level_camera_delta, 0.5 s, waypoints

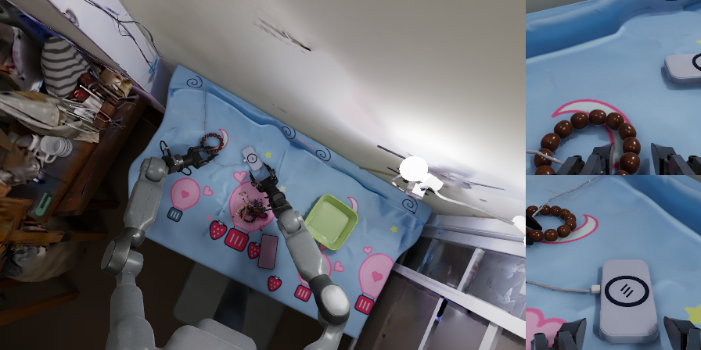R -21 1463 143, -44 53 73, 85 -1 52, 68. L -203 1465 215, 74 58 36, 44 0 -90, 35. Camera 1480, 0 100 8, 100 0 0

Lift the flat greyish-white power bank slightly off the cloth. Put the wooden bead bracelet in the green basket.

R503501499500501501499 L500500500500500500499
